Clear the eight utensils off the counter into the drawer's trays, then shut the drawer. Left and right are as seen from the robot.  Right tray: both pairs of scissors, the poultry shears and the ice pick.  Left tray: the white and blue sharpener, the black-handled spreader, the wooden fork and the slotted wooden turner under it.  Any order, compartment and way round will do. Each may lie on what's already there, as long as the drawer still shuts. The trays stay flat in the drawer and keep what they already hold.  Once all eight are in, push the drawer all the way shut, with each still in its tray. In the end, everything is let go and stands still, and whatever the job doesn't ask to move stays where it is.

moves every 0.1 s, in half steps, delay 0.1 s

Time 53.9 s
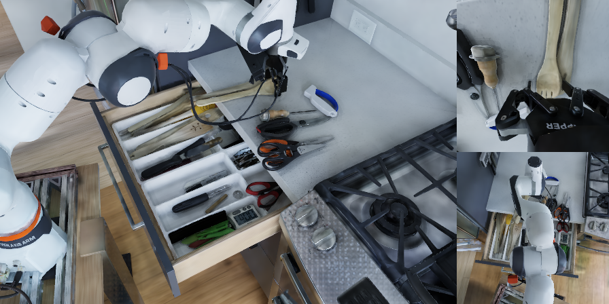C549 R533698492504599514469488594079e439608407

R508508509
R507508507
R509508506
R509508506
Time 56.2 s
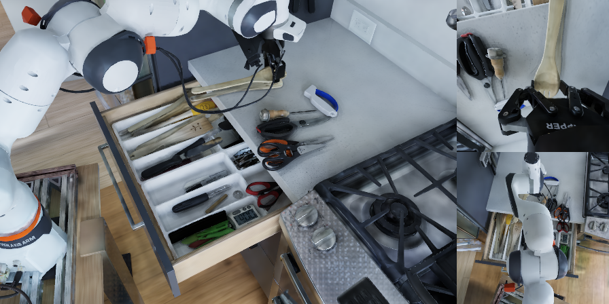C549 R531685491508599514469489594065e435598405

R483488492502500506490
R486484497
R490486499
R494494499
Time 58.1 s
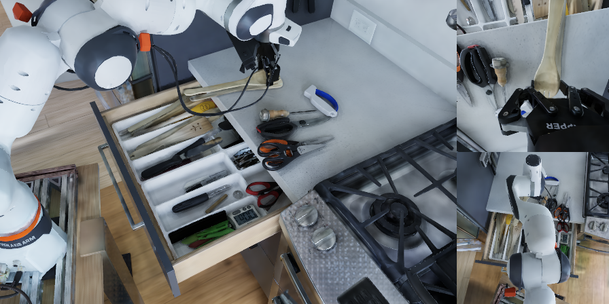C549 R524686488504599515466487593065e432592401

R400488430499492496490
R397488425499494496490
R397490425499494496490
R398492423499494496490
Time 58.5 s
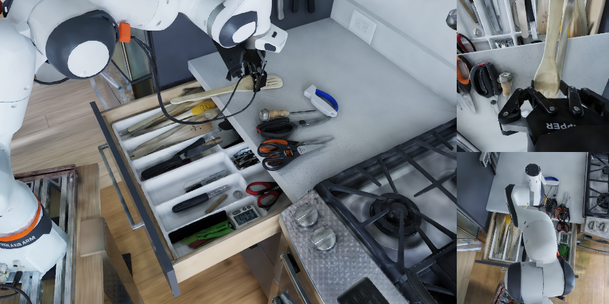C549 R513685481503599516463487592065e425582396

R398494423499494496490
R401494424499494496490
R402492426499494496490
R403492427499494496490
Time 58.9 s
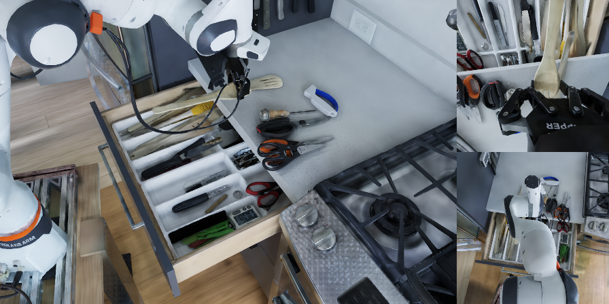C549 R500686472502599515460487590065e416574391

R406490428501494494490
R410498430500492493490
R413504431500492493490
R426524439500494493490
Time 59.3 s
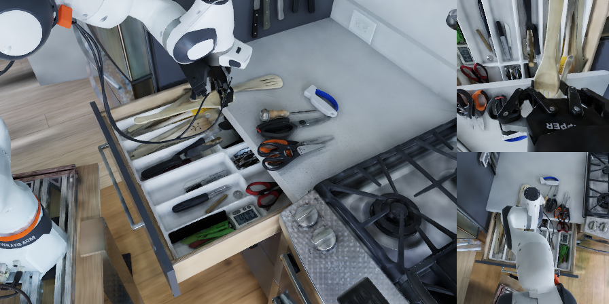C549 R488687465501599516456486589065e408568387

R440540449500496493490
R461556463500498493490
R479566476
R498570489
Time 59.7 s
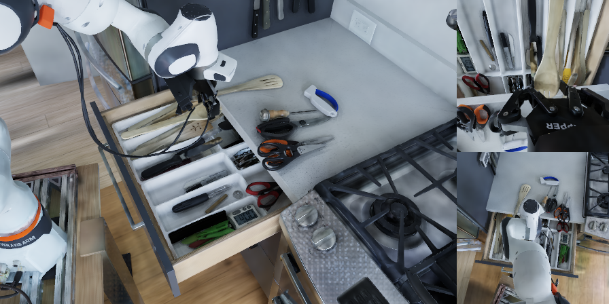C549 R480695459502599515454487588065e404566386

R510574501
R526576509
R534576516
R541574518
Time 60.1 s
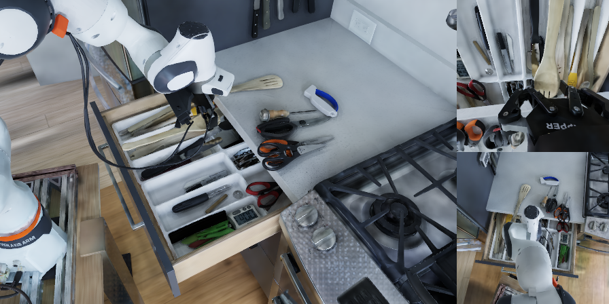C549 R480706458502599516454487588065e410569388

R544566523
R540552524
R532546522
R525538519499504496490
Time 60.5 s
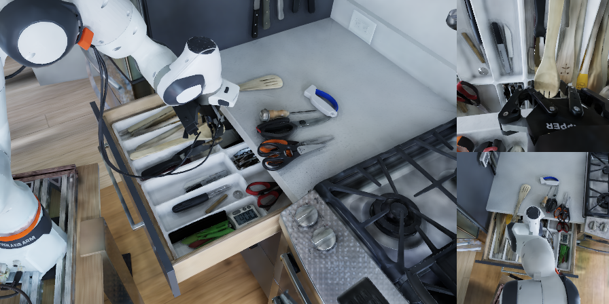C549 R484715459501599516453487587065e417574390

R521532517501504494490
R519526514501504494490
R518522512500502493490
R517516511498502494490
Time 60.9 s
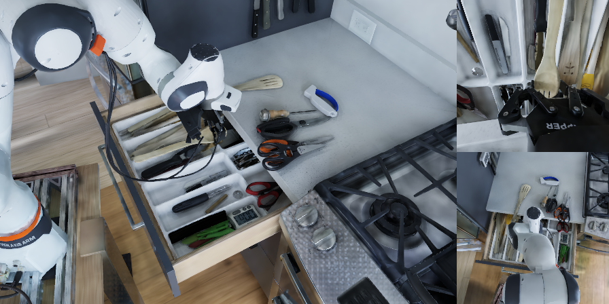C549 R485719460502599517454486587065e421577392

R514514510503502486490
R511514509507504478490
R506518506512504471490
R497516499509502477490
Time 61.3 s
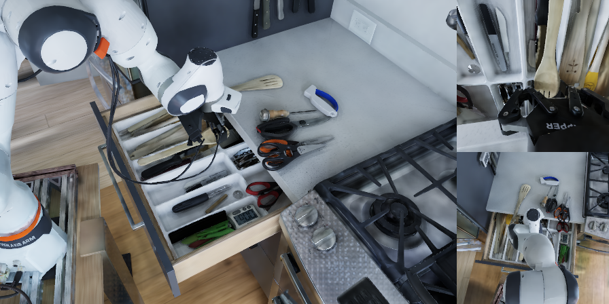C549 R487721462509598520453487587065e422578393

R492510498504502485490
R496500501502502492490
R501494502501502494490
R501494502
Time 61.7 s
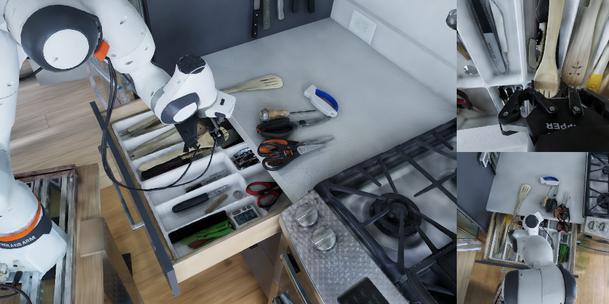C549 R486723461513597521452487587065e422578394

R500494500
R499496498
R497496499
R496496498
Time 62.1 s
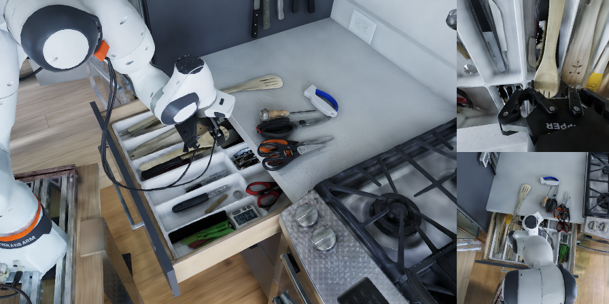C549 R487723462515596522453487587065e422578394

R496496498
R498496497
R499496498
R499496498
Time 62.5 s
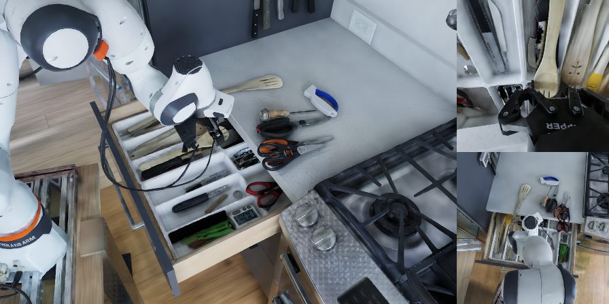C549 R486723462515596522453487587065e422578394

R500496500
hold
hold
hold
hold
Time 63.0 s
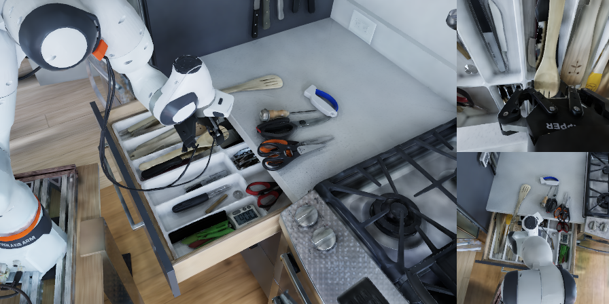C549 R486722462515596522453488587065e421578394

hold
R499500498498500501514
R499500498498500501514
R499500498498500501514
R499500498498500501507
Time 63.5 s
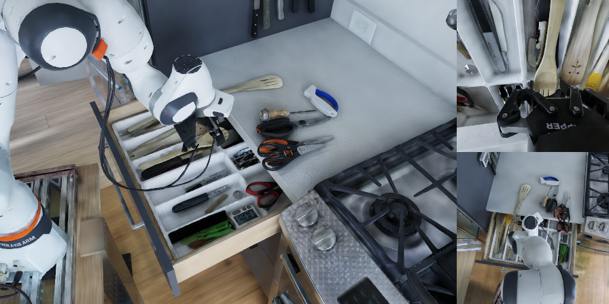C549 R486722462515596522453488587079e421578394

hold
hold
hold
hold
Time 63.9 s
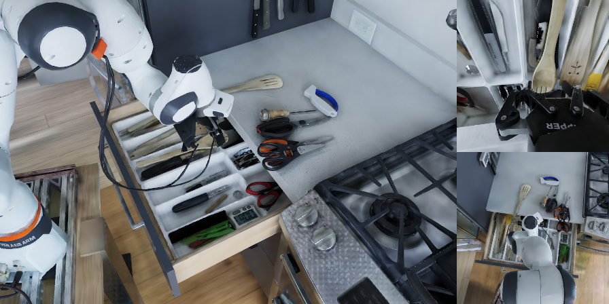C549 R486722461515597521453488587078e420577394

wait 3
R499480498
R496460493
R491418494498502501466
R486382493498504504466
R478352493494506506469
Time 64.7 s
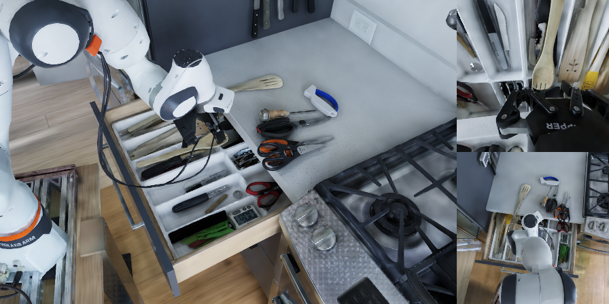C549 R486715461515597520453489588066e415574392

R471338493491510511479
R478344507487512513488
R491354526486514514500
R514394553490512514500
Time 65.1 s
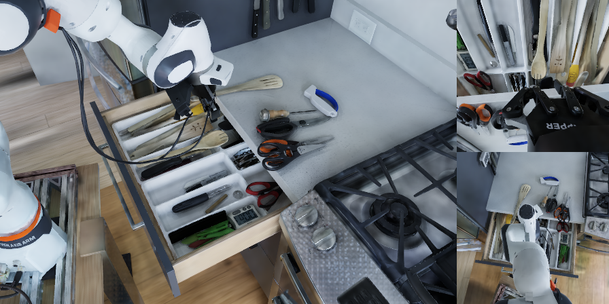C549 R483691460511599511458494591044e404566387

R533434572493508512500
R551476584495506511500
R563506590495506511500
R570524598495504511500
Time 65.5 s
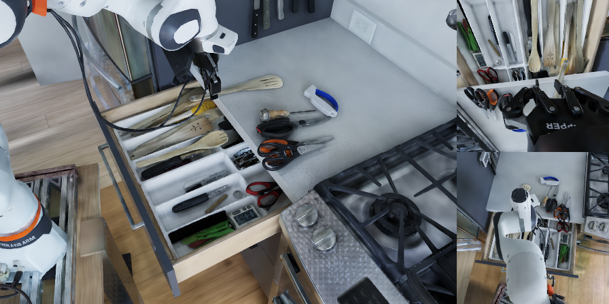C549 R487679467508600506463497593044e403567388

R574532604495504511500
R572532601495504511500
R568530594497504509500
R560526583498502508500
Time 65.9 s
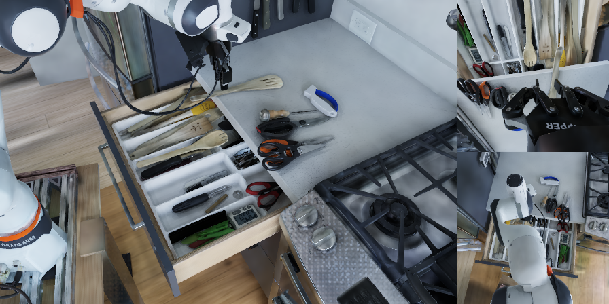C549 R494680478505600502465500594044e413573394

R547524563500500507500
R541522554500500507500
R534522547502500506500
R531520547
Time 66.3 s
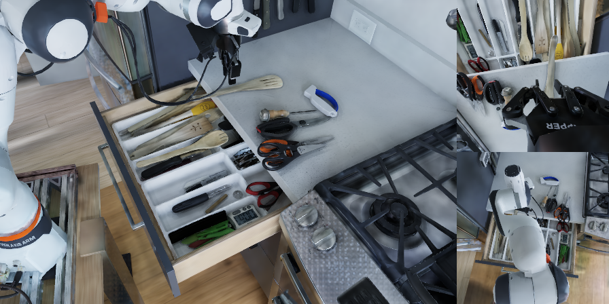C549 R499680484503600500466501594044e419579399

R527522544501500504500
R525522541
R524524539
R524524539
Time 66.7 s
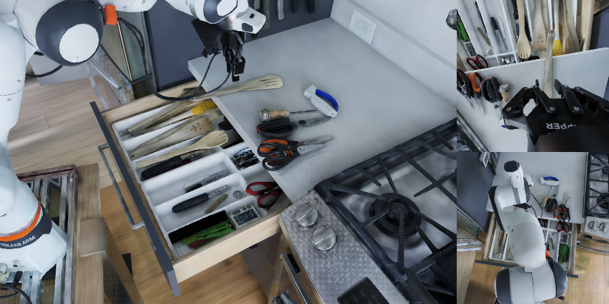C549 R501680487502600499467501594044e421582402

R523524538502500506500
R519524533
R516524528
R514524524
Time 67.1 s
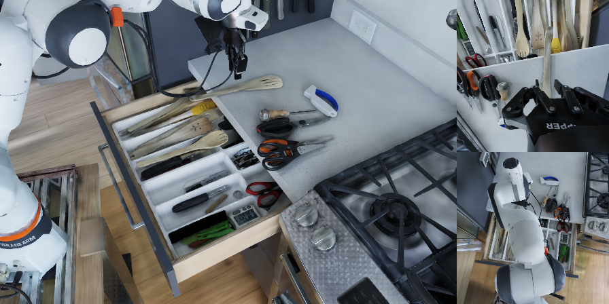C549 R503680489501600499467502595044e423584403

R512524521
R509522521
R508522519
R507520517
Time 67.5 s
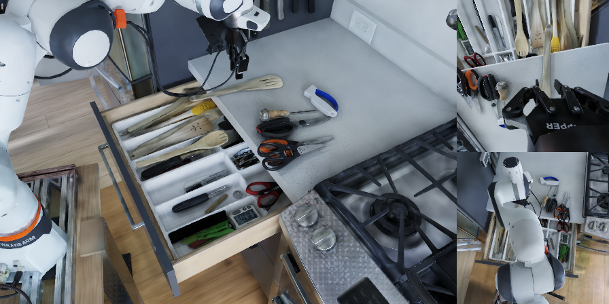C549 R504681490501600499468501595044e424586404

R504516514
R504508509
R501500504
R498494501
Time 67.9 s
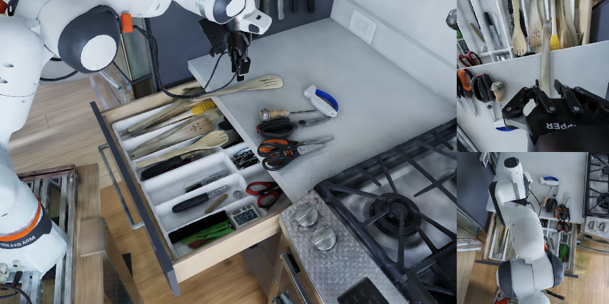C549 R505684491500600499468501595044e426588405

R496492501
R494494499
R493496497
R493498497
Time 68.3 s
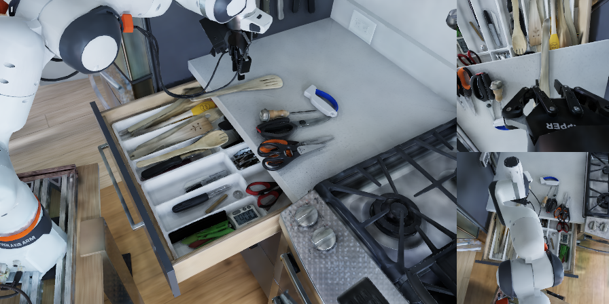C549 R505684492500600500467500594044e426589406

R493498497
R495498496
R495498496
R497498495
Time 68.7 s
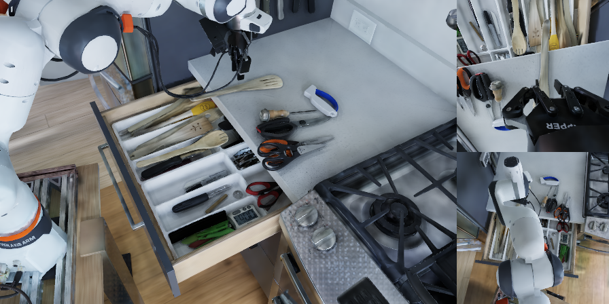C549 R505684492500600500467500594044e426589406

R497498495
R498522497
R500546500
R500564500
R505576504
R510574508
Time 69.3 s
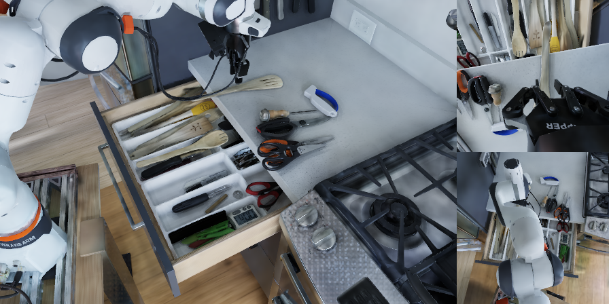C549 R503688491498600499466500594044e427589406

R514566507501502494500
R514550507503502493500
R514538507503502493500
R514526507501502494500
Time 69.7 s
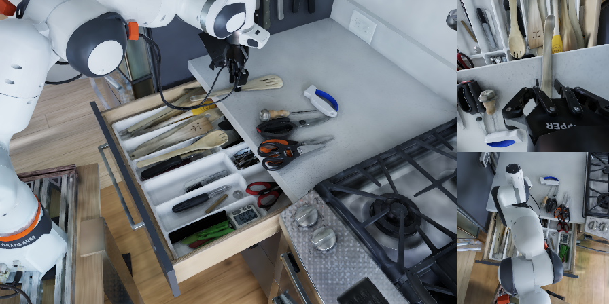C549 R503696491497600500467499594044e428591407

R514520507501502494500
R514516507501502494500
R514516507501502494500
R514516507501502494500
R514516507501502494500
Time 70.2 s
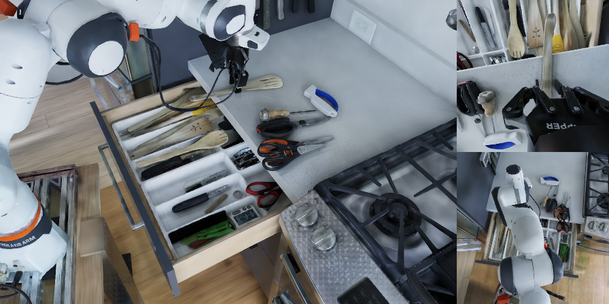C549 R503696491497600500467499594044e428592407

R513516506501502494460
R511512505499502496460
R507508503498502497460
R504502502498502497468
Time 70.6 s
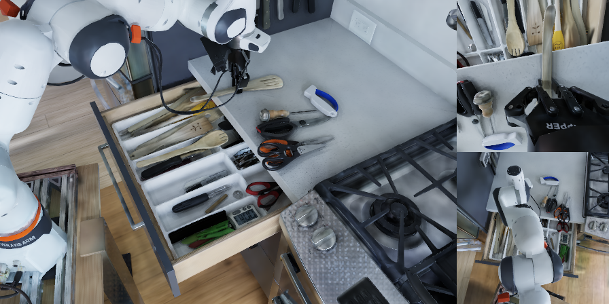C549 R504698492499600501467499594029e429592407

R501500502498500497471
R501500502499500498471
R501500502500500500471
hold
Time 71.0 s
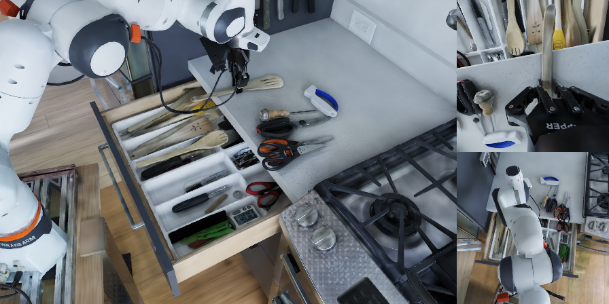C549 R504698492500600500467500594029e428592407

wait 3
R500492500
R500484500
R499466498
R495448496
R477418487
R455390475
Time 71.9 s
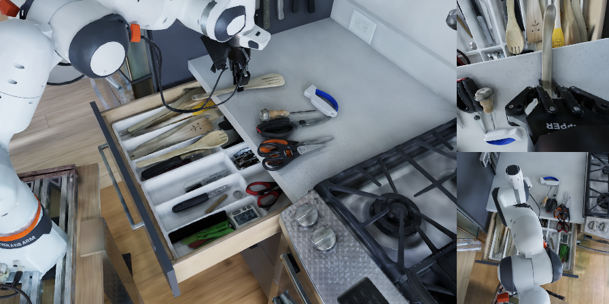C549 R506695493502600501467500595029e427591407

R451404473
R452428474
R459460474
R466482477499500506490
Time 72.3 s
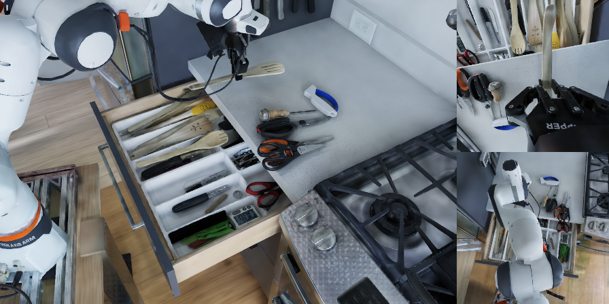C549 R504684492503600501467500594029e424587405

R469492479499500506490
R472492483500502507490
R477486487
R483484489
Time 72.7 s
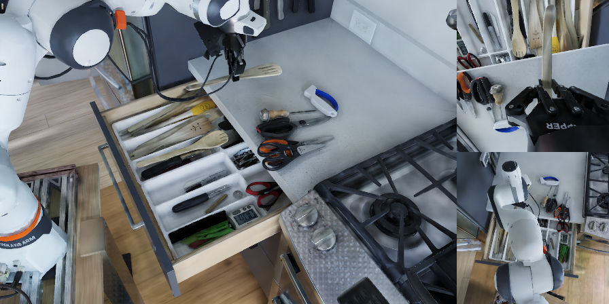C549 R501685490501600500468500595029e423585404

R490486492
R495494496
hold
R502504503
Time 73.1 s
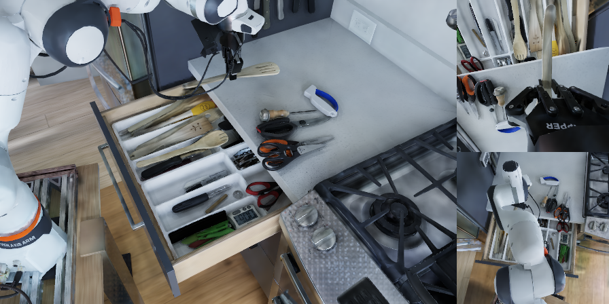C549 R499682489500600500468500595029e422583403

R503506505
R505504504
R505504504
R505504504
R505504504
R505504504
R505504504
R505504504
R506502506
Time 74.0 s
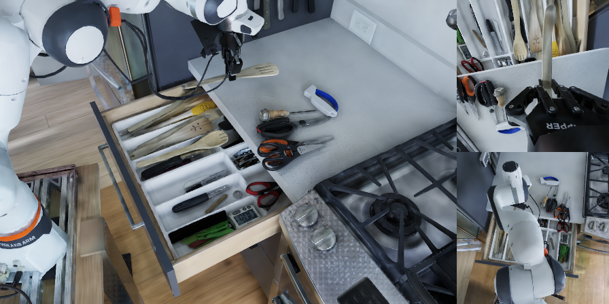C549 R499683489500600500468500595029e422583403

R506500506
R506498506
R503498505
R502498503
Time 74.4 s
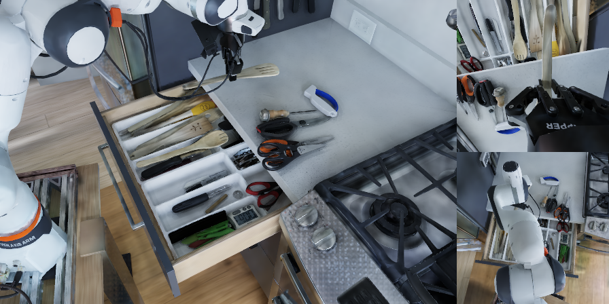C549 R500683489500600500468500595029e422583403

hold
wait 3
R474502491499496498490
R451502477
R426504465499494498490
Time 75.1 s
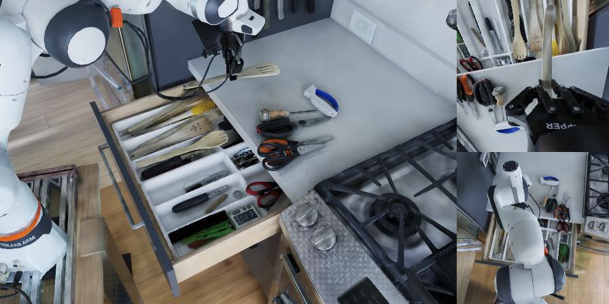C549 R499684490499600500467499594029e422583402

R409500450499492498490
R398494438501492497490
R396490430501492497490
R395490426499492496490
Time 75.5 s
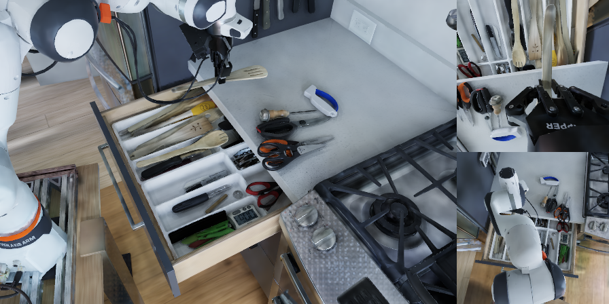C549 R488685487498600500463499593029e416578400

R396492423499494496490
R396494423499494496490
R396494423501494494490
R398494423501492494490
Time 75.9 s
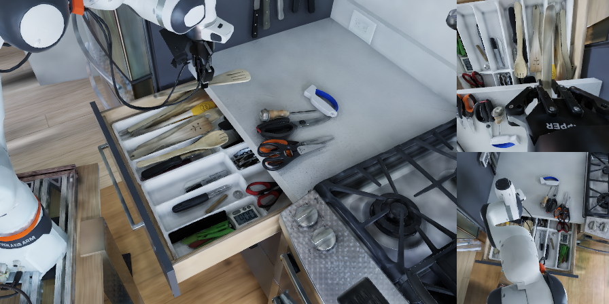C549 R474685481498600500459499591029e408571395

R400494422501492494490
R401494424501494494490
R403496423501494494490
R404502425501492494490
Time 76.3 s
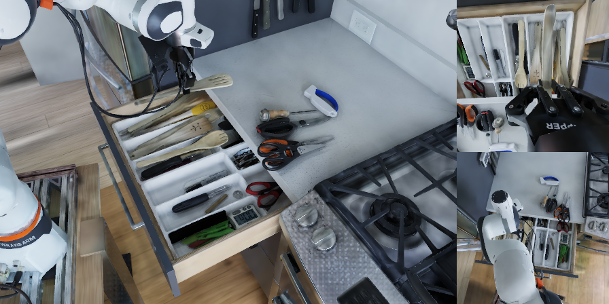C549 R461685474497600500455499590029e398565390

R407508425500492493490
R420528433502494492490
R435544442502496492490
R456562455503498493490
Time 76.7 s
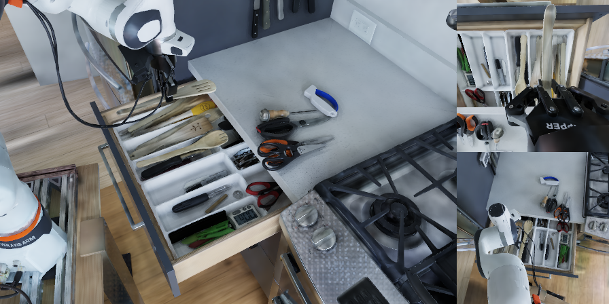C549 R449689468498600499452500588029e391563386

R474572465
R492578477
R504582488
R518584495
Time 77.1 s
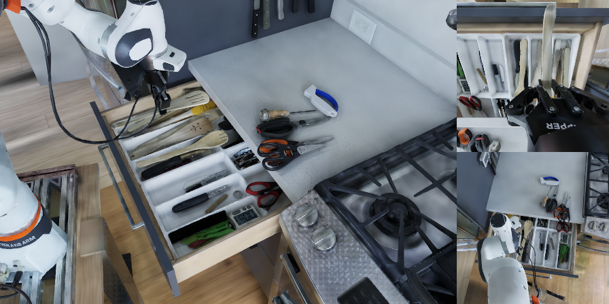C549 R446699465498600501451499587029e393563387

R527584501
R533584502499504496490
R533578507499504496490
R527556508499504496490
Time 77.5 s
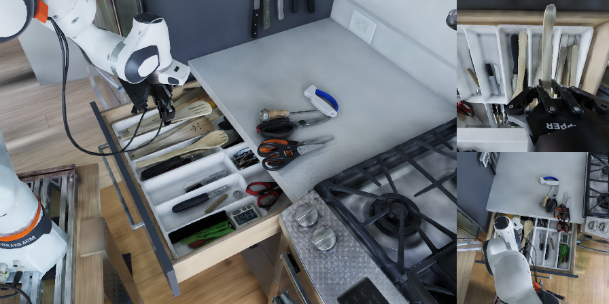C549 R449710466499600501450499587029e401567392

R523550509500504493490
R517544508503504491490
R513542506502504489490
R507532503502504492490
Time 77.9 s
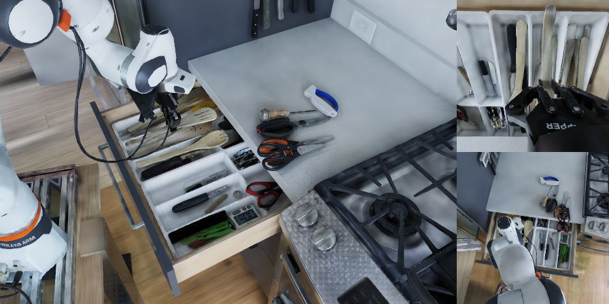C549 R452718467501600502451499587029e407570395

R503528501504504488490
R503522501506502484490
R501520497508502483490
R493522493508502483490
